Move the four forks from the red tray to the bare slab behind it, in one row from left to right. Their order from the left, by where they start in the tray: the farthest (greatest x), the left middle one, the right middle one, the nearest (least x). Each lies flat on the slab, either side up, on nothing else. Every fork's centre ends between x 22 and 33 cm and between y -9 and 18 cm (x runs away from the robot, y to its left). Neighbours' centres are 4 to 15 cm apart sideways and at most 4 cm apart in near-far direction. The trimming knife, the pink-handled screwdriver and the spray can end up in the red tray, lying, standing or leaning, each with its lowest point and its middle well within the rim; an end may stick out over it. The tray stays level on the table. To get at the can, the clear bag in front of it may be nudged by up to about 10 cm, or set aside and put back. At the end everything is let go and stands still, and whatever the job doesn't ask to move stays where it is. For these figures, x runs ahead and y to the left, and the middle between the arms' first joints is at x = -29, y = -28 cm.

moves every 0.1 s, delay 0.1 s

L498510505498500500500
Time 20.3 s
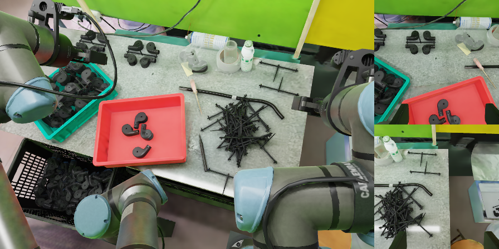C566 R555638315512589544596500473087 L415634359512587547597500475087

L493537516494499500500
L489578529487498500500
L490616533482497500500
L497642526478497502500
L506654509477498504500
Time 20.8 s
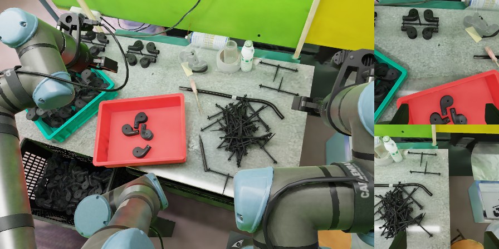C566 R555638315512589544596500473087 L411665368511594532597496477087

L513651490478498507500
L516633474480499508500
L515603468485499507500
L510564474490500505500
L505528487496500502500
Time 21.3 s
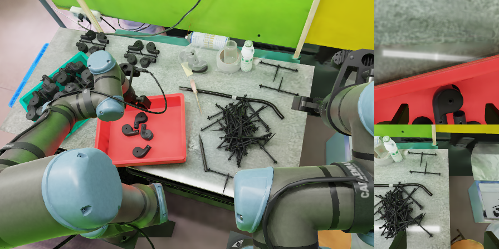C566 R555638315512589544596500473087 L417724362501600502598499481087

L501506497
hold
hold
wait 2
L499505497500497500477
L497510494500494500477
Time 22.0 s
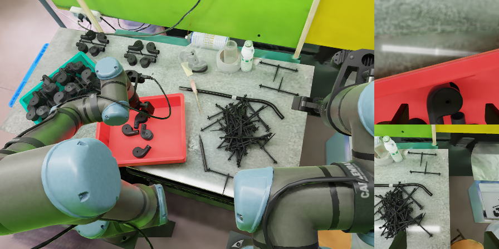C566 R555638315512589544596500473087 L417729360500600500598500481087

L497513495500495500478
L498513498500498500494
L500513500
L500513500
L500511500
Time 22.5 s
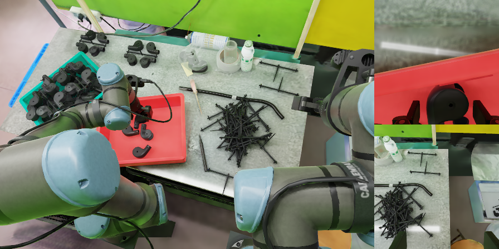C566 R555638315512589544596500473087 L417734358500600500599500485065

L500510500
L500507500500500500460
L500505500500500500460
L500502500500500500460
L500501500500500500460
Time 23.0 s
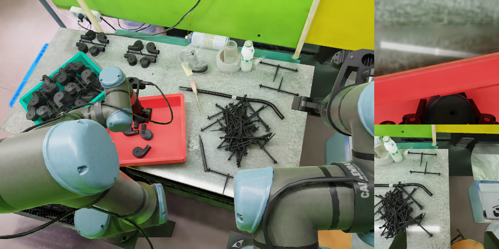C566 R555638315512589544596500473087 L417737358500600500599500485049

L500501499500500500460
L500501499500500500460
L500495500
L500489499
L500489500
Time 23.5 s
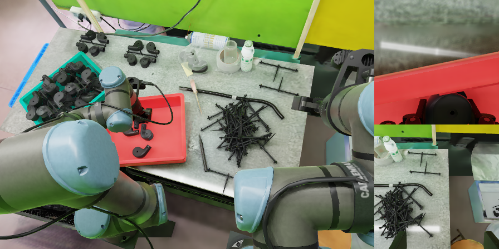C566 R555638315512589544596500473087 L417737358500600500599500485049

L500488501
L500487502
L500489502
L500489501
L500487501
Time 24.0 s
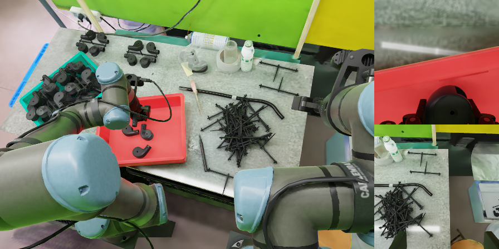C566 R555638315512589544596500473087 L417732358500600500599500485049

L500488501
L500494502
hold
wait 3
L500488502500501500490
L500463503500505500490
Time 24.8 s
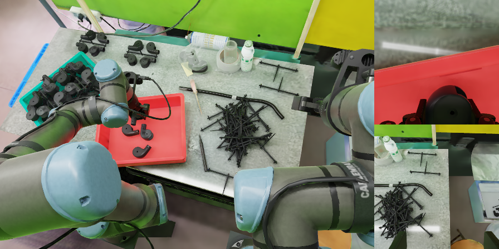C566 R555638315512589544596500473087 L417728358500600500599500485049

L500440501500509500490
L500443499500509500490
L500469498500504500490
L500492499
hold
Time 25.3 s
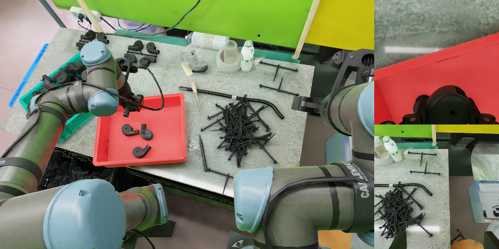C566 R555638315512589544596500473087 L417710358500600500597500477049

hold
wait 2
L498500507500501500490
L492502525500503500490
L484506550500506500490
L476515572500508500490
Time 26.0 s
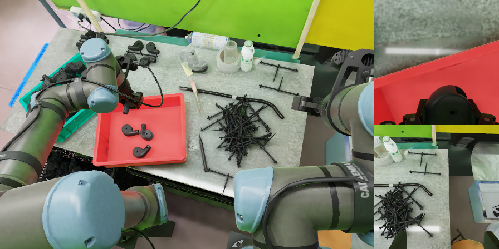C566 R555638315512589544596500473087 L415710364500600500597500475049

L470525586500509500490
L467537591500510500490
L466545587500510500490
L469549576500509500490
L474545559500507500490
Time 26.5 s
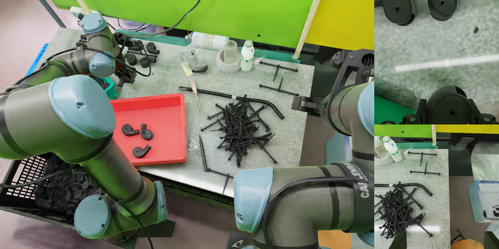C566 R555638315512589544596500473087 L401725402500600500592500461049

L484532537499504500490
L492515516
L498504504
hold
hold
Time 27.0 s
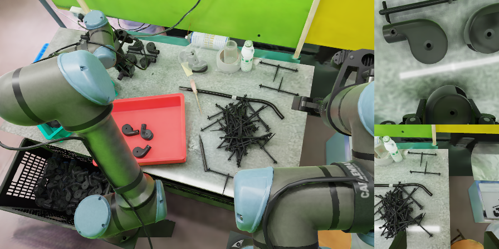C566 R555638315512589544596500473087 L396735414500600500590500456049

hold
L499504500
L499507500
L499508500
L500508499
L500506500
L500505500
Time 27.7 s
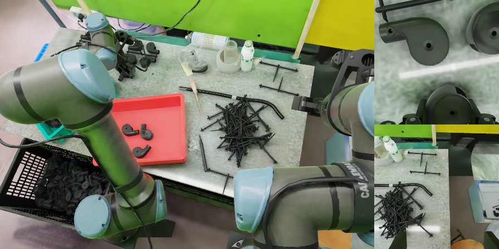C566 R555638315512589544596500473087 L395737414500600500590500456049

L500503500500500500514
L500501500501500500508
L500501499500500500508
hold
hold
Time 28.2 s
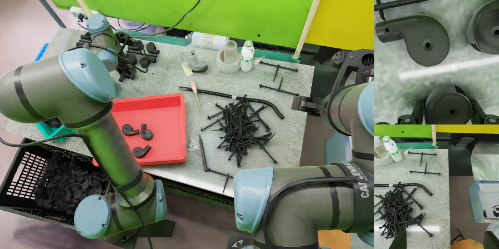C566 R555638315512589544596500473087 L395738414500600500590500456057

hold
L500495500
L500490500
L500486500
L500485501
L500485501501500500510
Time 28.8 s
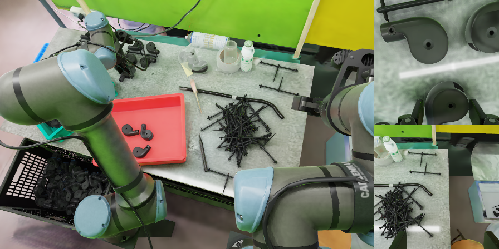C566 R555638315512589544596500473087 L395735414500600499590500456056

L500485501501500500510
L500490500500500500510
L500495500
hold
hold
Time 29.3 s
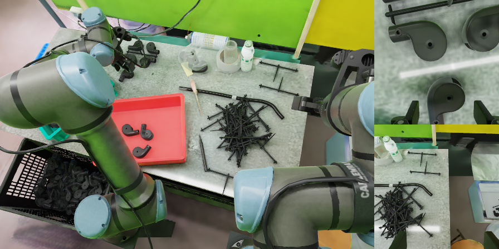C566 R555638315512589544596500473087 L395731414500600500590500456067

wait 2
L500497496500502500500
L501489486500506500500
L502479471500511500500
L504470456500516500500
L505466444500521500500
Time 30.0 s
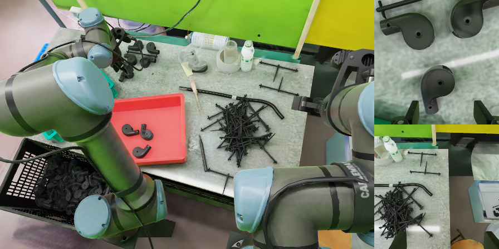C566 R555638315512589544596500473087 L396726408500600500585500448067

L507467436501524500500
L509471432501524500500
L511476432500524500500
L511482435500522500500
L510489443500520500500
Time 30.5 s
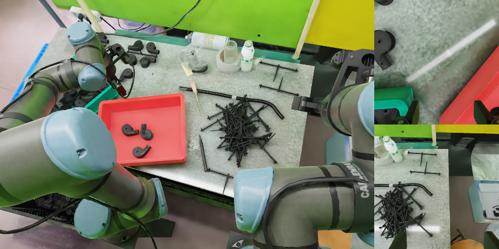C566 R555638315512589544596500473087 L400713381500600500564500423067

L508494456500515500500
L506497473500510500500
L502499488500504500500
L501501496
hold
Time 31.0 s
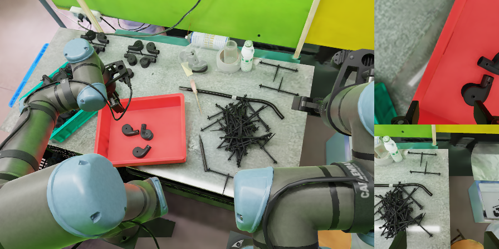C566 R555638315512589544596500473087 L403710364500600500545500411067

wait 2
L500507495500503500500
L501521483500509500500
L502536468500516500500
L505545458500519500500
L506542458500519500500
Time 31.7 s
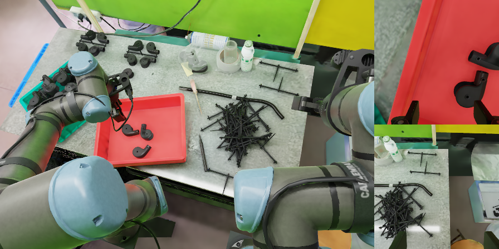C566 R555638315512589544596500473087 L404717358500600500536500407067

L505530470500514500500
L502513486500507500500
L500503497
hold
hold
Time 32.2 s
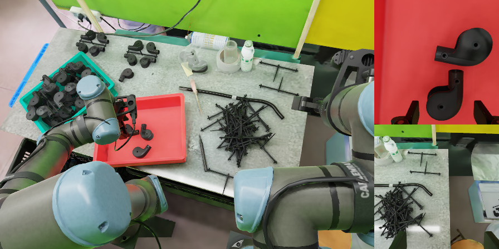C566 R555638315512589544596500473087 L405729346500600500518500402067

hold
L500505500
L500509500
L500513500
L500513500
L500514499
L500513499
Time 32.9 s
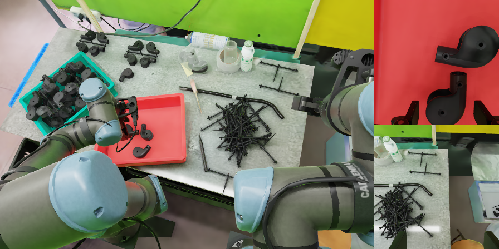C566 R555638315512589544596500473087 L405733346500600500519500402067

L500512499
L501510500
L501507500500500500460
L501504500500500500460
L500502499500500500460
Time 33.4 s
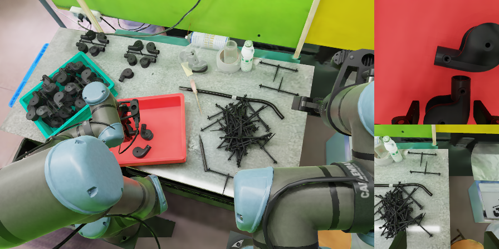C566 R555638315512589544596500473087 L405737346500600500519500402058

L500502499500500500460
L501502499499500500460
L501501499499500500460
L501495499
L501489499
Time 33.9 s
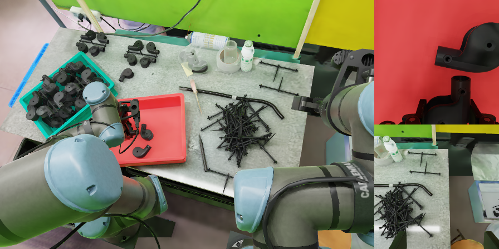C566 R555638315512589544596500473087 L405737347500600500519500402049

L500484500
L500483500
L500483500
L500483501
L500490501
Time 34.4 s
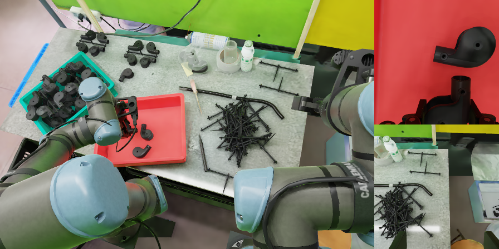C566 R555638315512589544596500473087 L405730346500600500519500402049

L500496501
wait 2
L500499502500498499490
L500494507500494499490
L500488514500488500490
L501483522500482500490
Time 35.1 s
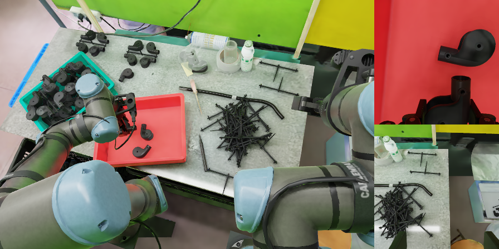C566 R555638315512589544596500473087 L405727348501600500523500403049

L501479526500478500490
L502476529500475500490
L504474530500474500490
L505474529500474500490
L505476527500476500490
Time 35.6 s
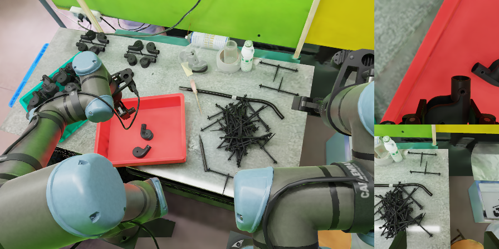C566 R555638315512589544596500473087 L406717360500600500557500418049

L505479523500479500490
L505483518500484500490
L503489511500490500490
L502495505500496500490
hold
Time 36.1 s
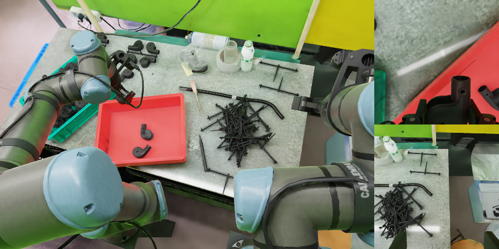C566 R555638315512589544596500473087 L408709369500600500577500436049

hold
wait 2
L500502505500498500490
L500508520500494500490
L501518540500488500490
L503528557500483500490
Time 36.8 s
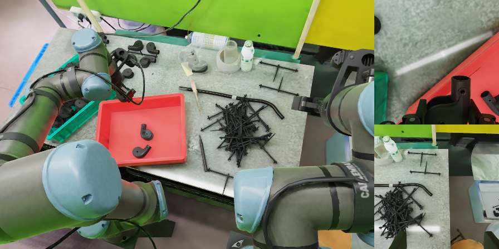C566 R555638315512589544596500473087 L408711373500600500580500440049

L506539565500480500490
L509546565500480500490
L511549559499481500490
L511544547499484500490
L508531530500489500490
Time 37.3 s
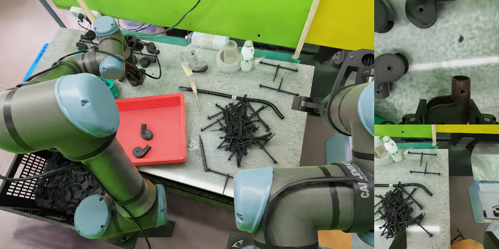C566 R555638315512589544596500473087 L411727399500600500593500463049

L504515513500495500490
L501503503
hold
hold
hold
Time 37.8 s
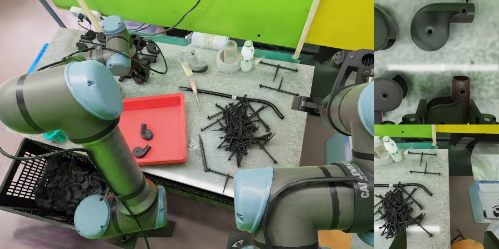C566 R555638315512589544596500473087 L413735406500600500596500472049

L500503500
L500507500
L500509500
L500509499
L500506499
L500505499
L500503499500500500514
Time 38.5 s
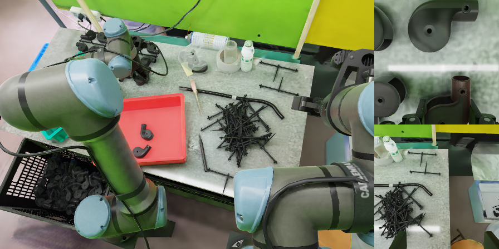C566 R555638315512589544596500473087 L413737407500600500596500472049

L500502499500500500508
L500501500500500500508
hold
hold
hold
